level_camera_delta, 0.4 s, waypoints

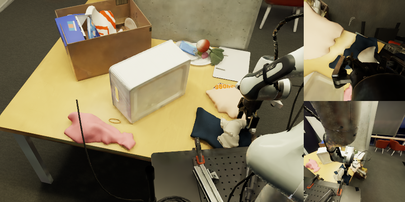R 411 1030 797, -13 98 -17, 10 -15 -98, 84. Camera 1153, 0 74 67, 100 0 0

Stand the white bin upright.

R479409515501512499505
